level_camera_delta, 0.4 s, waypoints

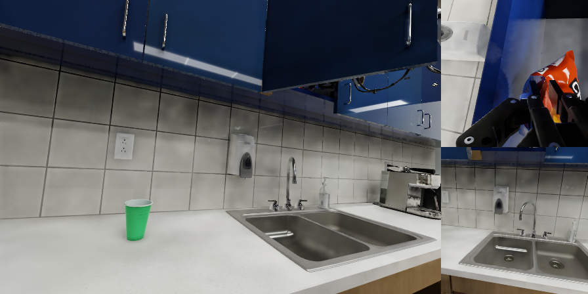R 416 -394 856, -81 31 50, -26 -95 16, 18. Camera 297, 0 -6 100, 100 -8 0

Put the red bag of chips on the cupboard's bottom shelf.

R501501501500500500487
